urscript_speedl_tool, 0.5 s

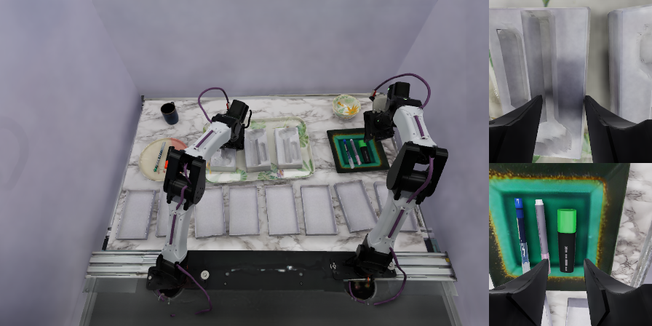R 454 864 618, -3 92 40, 100 0 6, 39. L -88 911 622, -9 88 47, 99 12 -4, 48. Camera 962, -3 86 51, 100 3 0

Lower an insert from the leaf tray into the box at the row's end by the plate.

speedl(in_tool([0.000, 0.000, 0.000, 0.00, 0.00, 0.00]), a=5) # right
rq_move(135) # right
speedl(in_tool([0.001, -0.001, 0.000, 0.00, 0.01, -0.01]), a=5) # left
rq_move(123) # left
